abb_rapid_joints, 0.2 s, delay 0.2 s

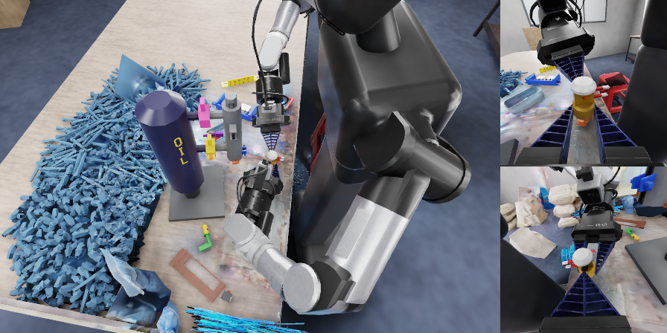R joints -25 -79 62 -128 48 -24 3, 182 -50 149, 0 91 -42, 98 -7 -16, 0. L joints -40 51 -71 -89 -28 -54 35, 187 -22 123, -34 -93 -16, -93 36 -6, 34. Camera 278 469 887, -3 -53 -85, -100 5 0
T_ROB_R: MoveAbsJ [-24.7,-79.4,61.7,-127.6,48.3,-24.0,3.3], vmax, fine, tool0;
T_ROB_R: g_MoveTo 0.0;
T_ROB_L: MoveAbsJ [-39.6,50.9,-70.8,-89.0,-28.1,-53.8,35.4], vmax, fine, tool0;
T_ROB_L: g_MoveTo 34.3;

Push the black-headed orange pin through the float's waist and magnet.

T_ROB_R: MoveAbsJ [-21.0,-80.3,58.4,-126.5,44.9,-26.5,-1.1], vmax, fine, tool0;
T_ROB_L: MoveAbsJ [-39.7,50.8,-70.8,-89.1,-28.1,-53.7,35.4], vmax, fine, tool0;
T_ROB_L: g_MoveTo 0.0;
